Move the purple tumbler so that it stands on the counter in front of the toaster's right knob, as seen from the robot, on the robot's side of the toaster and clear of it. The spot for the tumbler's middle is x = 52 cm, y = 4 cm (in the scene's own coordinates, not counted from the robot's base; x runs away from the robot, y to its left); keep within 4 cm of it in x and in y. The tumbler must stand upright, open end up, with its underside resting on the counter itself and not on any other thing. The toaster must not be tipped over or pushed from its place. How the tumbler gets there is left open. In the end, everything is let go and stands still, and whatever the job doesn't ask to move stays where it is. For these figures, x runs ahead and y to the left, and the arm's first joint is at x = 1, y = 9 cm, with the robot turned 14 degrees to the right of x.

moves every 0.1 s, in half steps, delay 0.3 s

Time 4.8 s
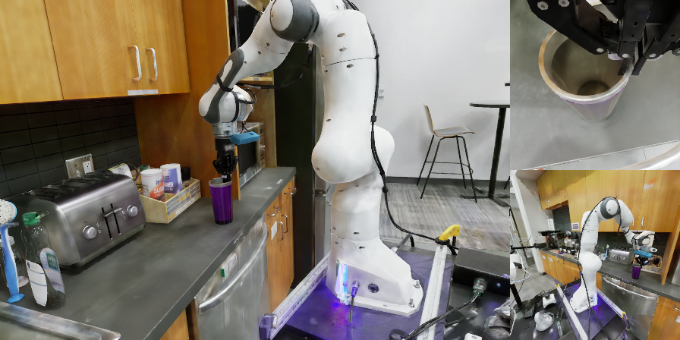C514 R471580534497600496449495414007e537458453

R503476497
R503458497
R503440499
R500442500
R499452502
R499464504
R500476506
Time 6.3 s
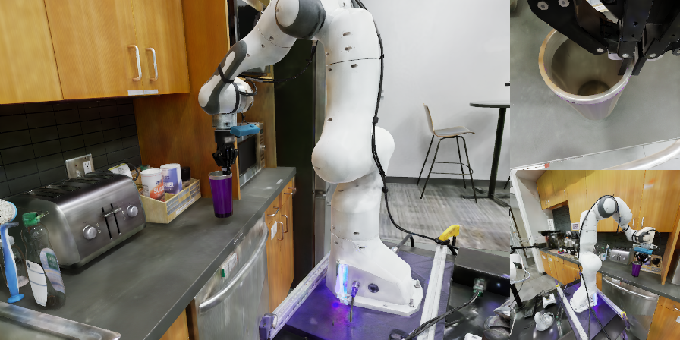C514 R471573533497600495450494414007e540457451

hold
hold
hold
hold
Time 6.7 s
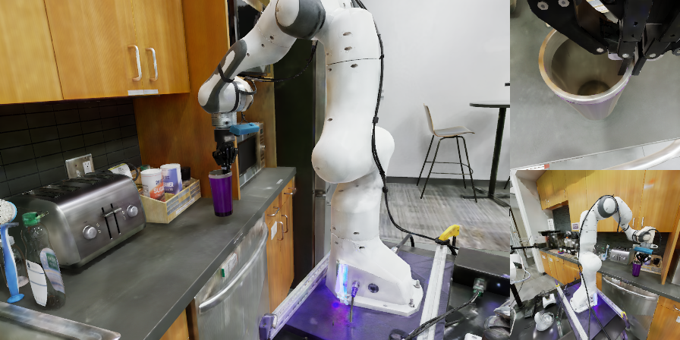C514 R471572534497600495449494414007e540457451

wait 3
R488502479
R474500458
R459498434
R452494417
R453490413
R455488412
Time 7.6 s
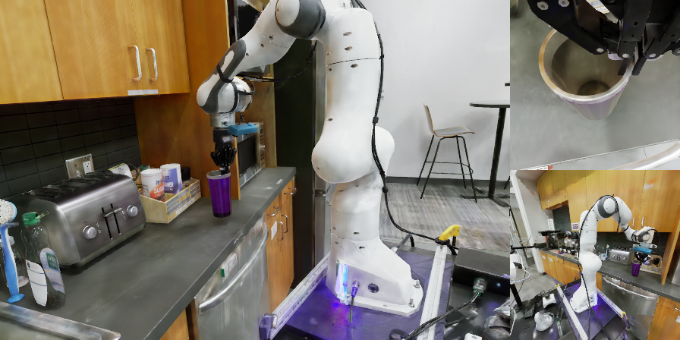C514 R469573531497600495449494414007e539457450

R458486410
R461488414
R460492411
R458494410
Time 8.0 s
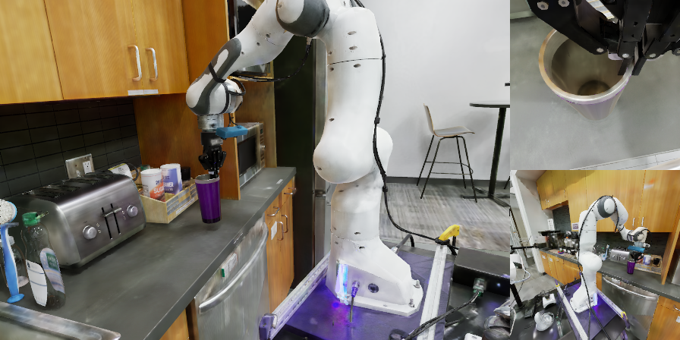C514 R461573520498600494449494414007e539456448

R457496412
R458504417
R462510424
R466514436505500504493
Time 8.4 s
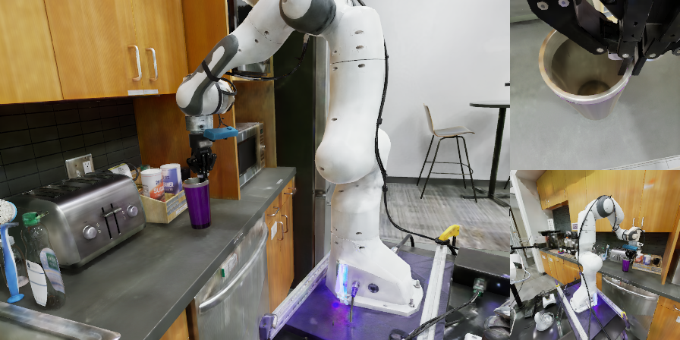C514 R453572507499600494449494414007e539455444

R475514450505500504493
R482520467505500504493
R486524479503502505493
R490528486
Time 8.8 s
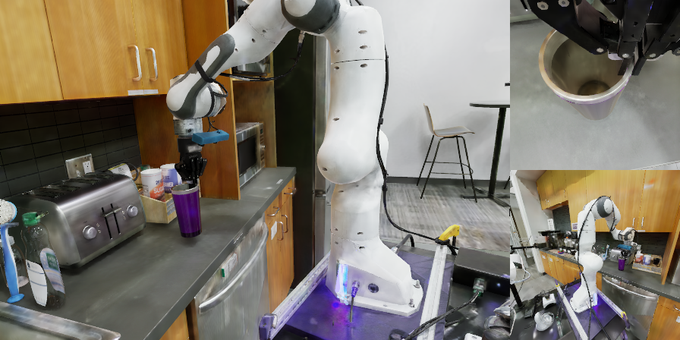C514 R447573496499600494449494414007e538455442

R490530491
R490528491
R489526490
R488524492
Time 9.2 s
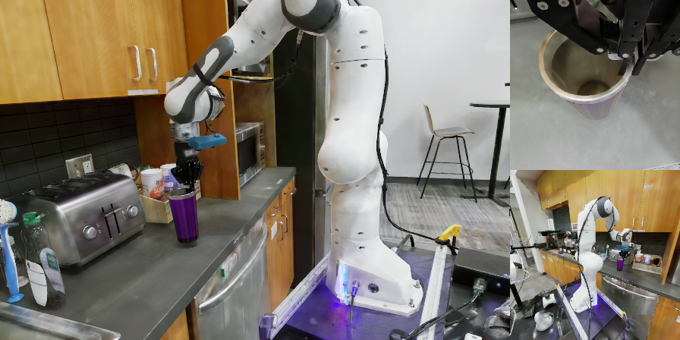C514 R446575493499600495449495414007e538455442

R489524494
R491522495
R491518495
R491512495
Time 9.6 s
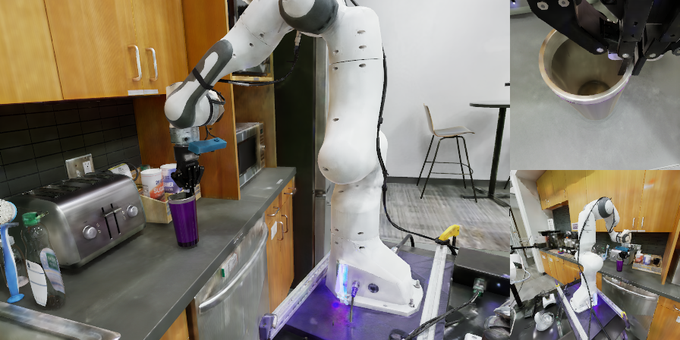C514 R446579492499600495449495414007e537456443

R493510496
R493510496
R493510496
R494510494
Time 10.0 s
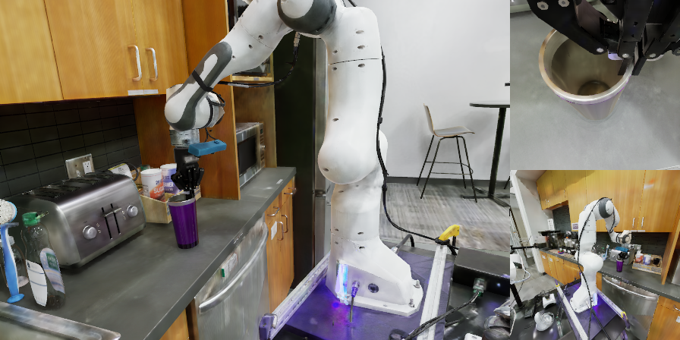C514 R445580492499600495449495414007e536456443

R497510495
R501508496
R503508497
R503508497
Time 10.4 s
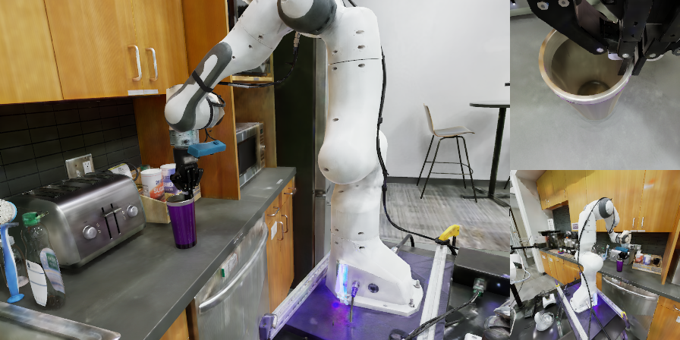C514 R444580492497600496449495414007e536456443

R503508497
R503508497
R503508497
R503508497
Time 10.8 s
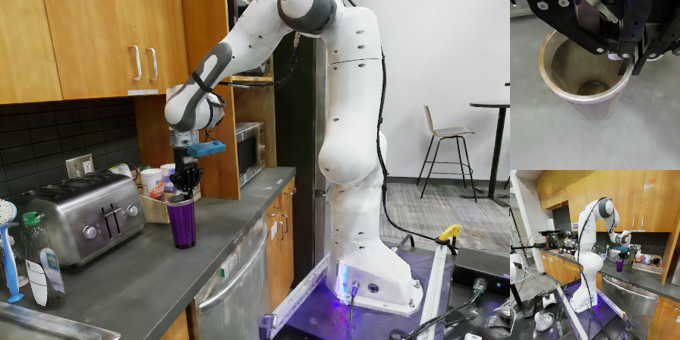C514 R444580492497600496449495414007e536456443

R503508497
R503508497
R503508497500500500524
R503508497500500500524
R503508497500500500523
R500500500500500500514
R499494504500500500506
R496492505
